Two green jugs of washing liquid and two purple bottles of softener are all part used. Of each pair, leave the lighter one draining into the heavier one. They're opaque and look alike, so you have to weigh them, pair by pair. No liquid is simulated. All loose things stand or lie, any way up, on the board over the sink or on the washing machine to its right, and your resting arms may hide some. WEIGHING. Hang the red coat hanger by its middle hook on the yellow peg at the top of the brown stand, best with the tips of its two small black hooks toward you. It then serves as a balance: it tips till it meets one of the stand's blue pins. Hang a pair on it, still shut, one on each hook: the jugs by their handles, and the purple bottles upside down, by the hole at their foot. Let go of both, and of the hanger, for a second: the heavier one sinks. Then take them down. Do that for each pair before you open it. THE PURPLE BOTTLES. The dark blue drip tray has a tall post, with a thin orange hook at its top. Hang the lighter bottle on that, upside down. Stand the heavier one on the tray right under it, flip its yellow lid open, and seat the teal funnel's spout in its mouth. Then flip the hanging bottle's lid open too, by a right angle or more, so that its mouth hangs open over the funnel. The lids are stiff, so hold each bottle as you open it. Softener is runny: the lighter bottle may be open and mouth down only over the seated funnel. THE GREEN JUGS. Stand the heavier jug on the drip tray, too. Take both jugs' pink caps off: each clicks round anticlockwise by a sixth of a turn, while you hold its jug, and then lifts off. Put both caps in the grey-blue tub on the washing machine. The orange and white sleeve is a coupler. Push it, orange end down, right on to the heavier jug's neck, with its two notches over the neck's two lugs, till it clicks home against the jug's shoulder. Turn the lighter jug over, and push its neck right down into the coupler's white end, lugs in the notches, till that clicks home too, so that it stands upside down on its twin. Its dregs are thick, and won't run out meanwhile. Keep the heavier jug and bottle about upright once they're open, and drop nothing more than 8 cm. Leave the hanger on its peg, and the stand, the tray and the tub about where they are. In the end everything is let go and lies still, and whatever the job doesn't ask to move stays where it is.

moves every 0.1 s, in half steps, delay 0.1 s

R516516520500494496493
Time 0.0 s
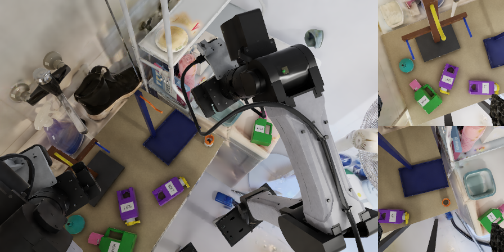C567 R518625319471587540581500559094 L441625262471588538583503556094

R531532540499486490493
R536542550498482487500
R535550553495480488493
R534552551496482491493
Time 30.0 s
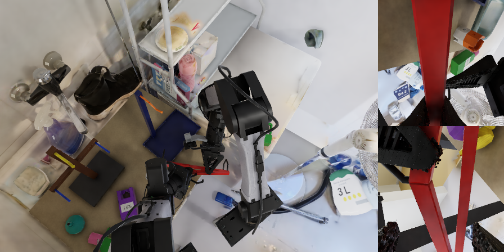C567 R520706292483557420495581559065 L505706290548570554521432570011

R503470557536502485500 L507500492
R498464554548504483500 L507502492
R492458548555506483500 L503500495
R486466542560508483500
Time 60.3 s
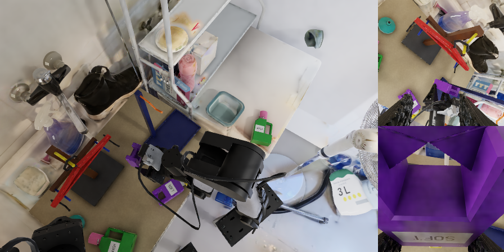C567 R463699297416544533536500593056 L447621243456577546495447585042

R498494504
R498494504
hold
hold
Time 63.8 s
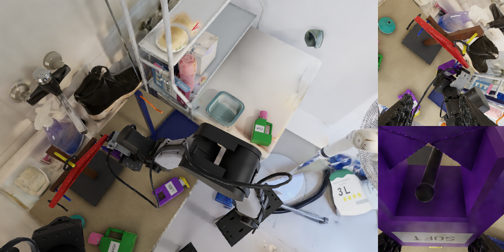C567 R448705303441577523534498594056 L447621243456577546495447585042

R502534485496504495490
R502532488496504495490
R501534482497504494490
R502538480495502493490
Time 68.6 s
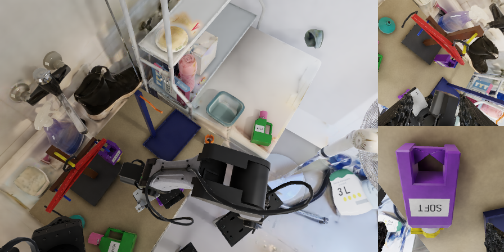C567 R486713277506599509443495582086 L447621243456577546495447585042

R534510505498502487500
R535506503497502489500
R536506501498502487500
R536506501498502487500
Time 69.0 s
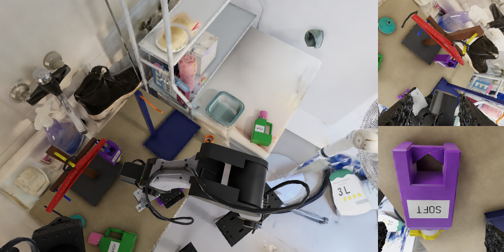C567 R486713278506599510443495582086 L447621243456577546495447585042

R536506501498500487500
R532504500497500489500
R526502498499500490500
R520500497498500492500
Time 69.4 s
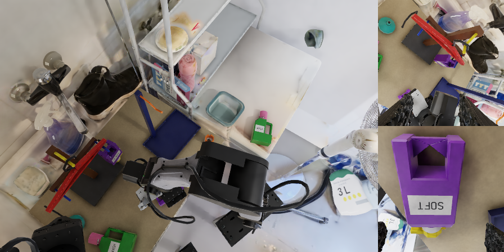C567 R489714278508599509443497582086 L447621243456577546495447585042

R515500497498500495500
R511500497
R506498497
hold
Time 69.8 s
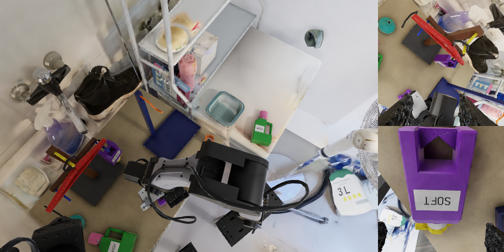C567 R491714278511599508443499582086 L447621243456577546495447585042

hold
R497498501
R496498500
R496498500
R496498500
R497498501
R497498501
R497498501
hold
R497498501
R497498501
hold
R489516508502500505500 L503512481489508508500
R482534513504500509500 L507524463473514515500
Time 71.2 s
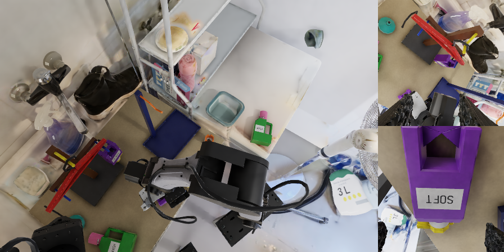C567 R491714278511599508443500582086 L446621243455577545496447585042

R488552514505502507500 L508536452462520520500
R496564511503500504500 L514542446455524523500
R504562509501500498500 L515540444457522520500
R503552506 L512540445461518517500
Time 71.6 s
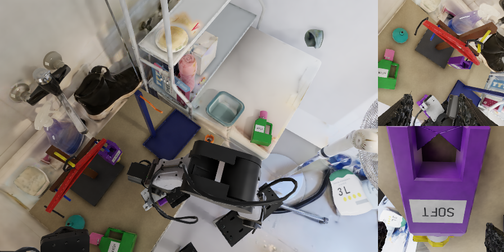C567 R492721279511599508444499583086 L447625237450578538509461592042

R496534507 L513538452463516514500
R494522506 L515538456465514510500
R492514507 L513532459467512509500
R493514505 L512532461470510509500
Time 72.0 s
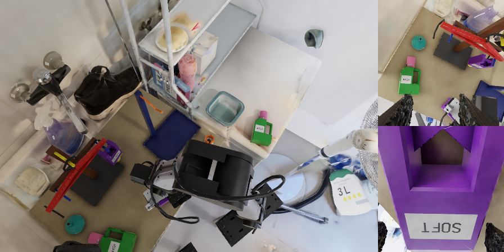C567 R492724279511599509444499583086 L448628231446578531518475595042

R497514505500500500460 L511530463473508508500
R498512504501500498460 L511528467474508506500
R515504497498500492460 L509526471476508507500
R533502491494500483460 L508526473477508505500
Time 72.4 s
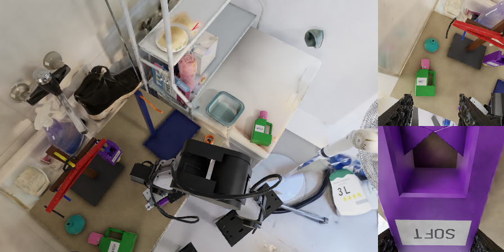C567 R492725279510599509444498583056 L450630227443578525523485596042

R516476493496504491460 L506524473479506505500
R500452496498508499460 L505518475483504506500
R492440498498510504490 L503516481486504504500
R460430494500518521490 L505516482486504504500
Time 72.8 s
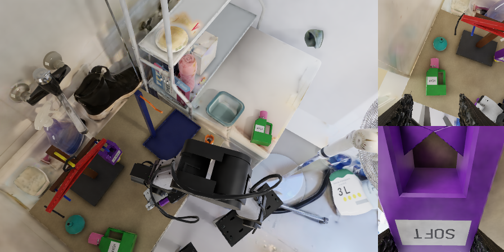C567 R493724279512599509444500583056 L451632224442578522525492596042

R427426492503526536490 L502516483486504504500
R432440490502524533490 L503514486489504503500
R419448481499526538490 L503514486489502503500
R405452470497526546490 L502512488491500504500
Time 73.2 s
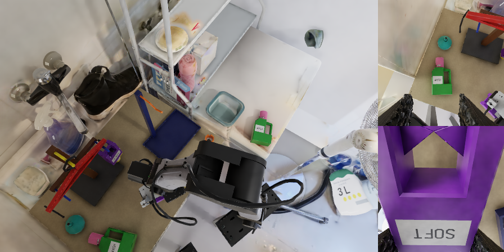C567 R489718279504599511453492588056 L451633223441578519527496596042

R383452463496530557490 L503512490492500502500
R372452459496532566490 L500510491494500503500
R371456456493534567490 L499508493
R371460456490536568490 L498508495
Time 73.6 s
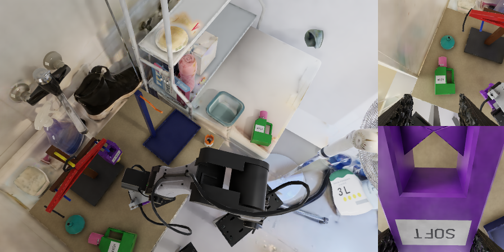C567 R477716275486598513466483592056 L452634222440578518527498596042

R367456459487536568490 L497506496
R364452461487536568490 L497506496
R365450462485536569490 L497504496
R372450463486534567490 L497502496
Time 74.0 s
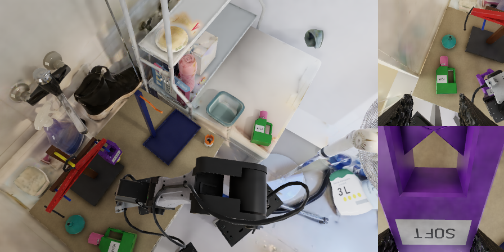C567 R465714270466593514482479596056 L452635221440578517526499596042

R382444462486534567490
R389436461486534567490
R400426454486532567490
R408420452485532569490
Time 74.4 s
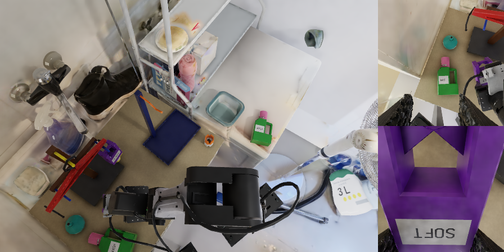C567 R452710263446583515502483598056 L451635221439578517527500596042

R418414446485530569490
R423410444485528569490
R436420463487522557490
R439418466487520552490
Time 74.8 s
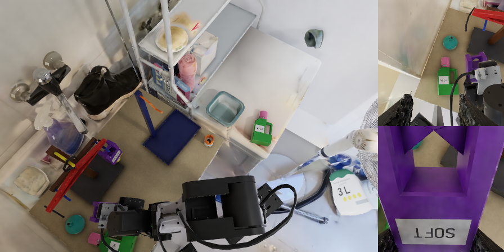C567 R446706254432571518513488598056 L451635221439578517527500596042

R443420471486518550490
R448422467487516548490
R454430468488512542490
R452442483490510535490
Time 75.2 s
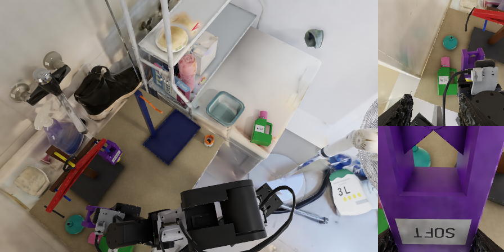C567 R442701250425564519519493598056 L451635221439578517527500596042

R449450493493510530490
R447456496493508528490
R442450498493506528490
R434440496492506532490
